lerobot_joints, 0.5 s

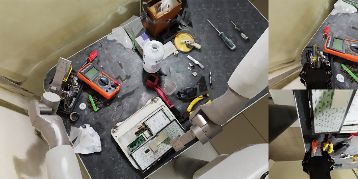R joints 110 1 -133 -121 125 55 -27, 197 -95 45, 1 -28 -96, 100 1 1, 38. L joints -81 38 107 -45 -54 16 -32, 684 321 75, 56 -26 -79, -72 -63 -30, 37. Camera 261 194 985, 23 -13 -97, -53 -85 -1
{"right_j1.pos": 109.8, "right_j2.pos": 0.9, "right_j3.pos": -132.9, "right_j4.pos": -121.1, "right_j5.pos": 124.8, "right_j6.pos": 55.5, "right_j7.pos": -26.6, "right_grip.pos": 55, "left_j1.pos": -81.1, "left_j2.pos": 37.7, "left_j3.pos": 106.5, "left_j4.pos": -44.6, "left_j5.pos": -54.1, "left_j6.pos": 15.6, "left_j7.pos": -31.8, "left_grip.pos": 53}

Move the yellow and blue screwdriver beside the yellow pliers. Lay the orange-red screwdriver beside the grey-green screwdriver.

{"right_j1.pos": 104.5, "right_j2.pos": 3.2, "right_j3.pos": -134.7, "right_j4.pos": -120.2, "right_j5.pos": 120.7, "right_j6.pos": 56.4, "right_j7.pos": -28.2, "right_grip.pos": 53, "left_j1.pos": -78.2, "left_j2.pos": 31.7, "left_j3.pos": 106.4, "left_j4.pos": -35.5, "left_j5.pos": -54.4, "left_j6.pos": 13.3, "left_j7.pos": -33.8, "left_grip.pos": 38}
